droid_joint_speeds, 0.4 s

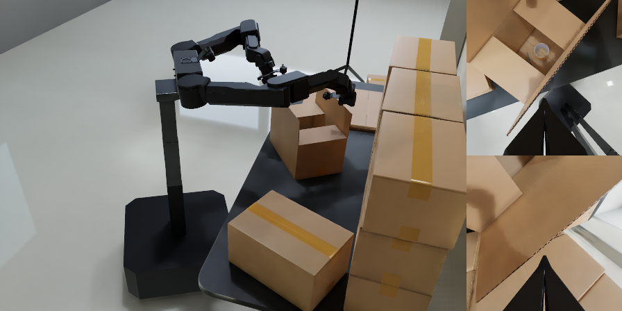R joints -97 26 95 -45 48 38 -47, 822 -237 318, 52 29 -81, 35 79 50, 0. L joints 100 -16 -89 114 103 51 -62, 504 -59 326, 28 -34 -90, -73 -68 2, 0. Torso joints 78. Base. Camera -18 -1955 1297, 14 81 -56, 99 -17 0

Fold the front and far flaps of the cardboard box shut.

[0.14, 0.12, -0.38, -0.22, -0.48, 0.59, 0.42, 1.00, -0.14, 0.00, -0.14, -0.03, -0.17, -0.10, 0.14, 1.00, 0.000, 0.000, 0.000, 0.000]
